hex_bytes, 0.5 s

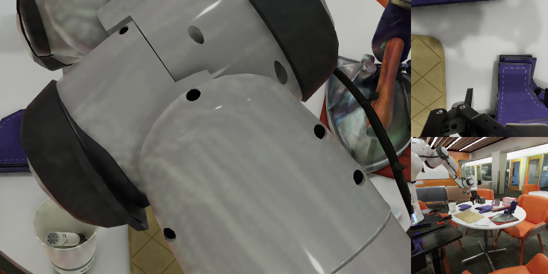R -31 802 704, 19 98 4, -21 0 98, 87. Camera 871, 6 79 61, 100 -8 0

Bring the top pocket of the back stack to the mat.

87F84D8AA80B7F680E00F
